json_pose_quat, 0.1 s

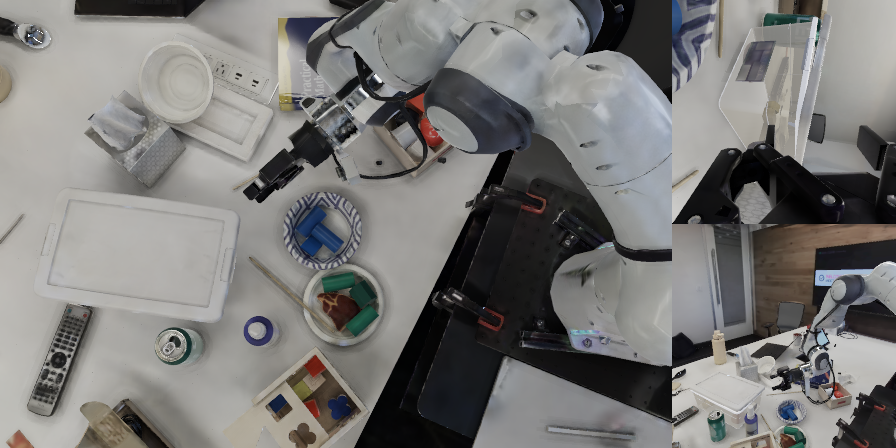R 594 52 131, 44 88 -17, 1 19 98, 75. Camera 355 257 1264, 7 -19 -98, -93 -38 0
{"arm": {"position": [0.594, 0.052, 0.131], "rotation": [0.173, 0.149, 0.751, 0.619], "gripper": 0.075}}

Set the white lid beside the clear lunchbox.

{"arm": {"position": [0.594, 0.056, 0.139], "rotation": [0.170, 0.141, 0.745, 0.629], "gripper": 0.076}}
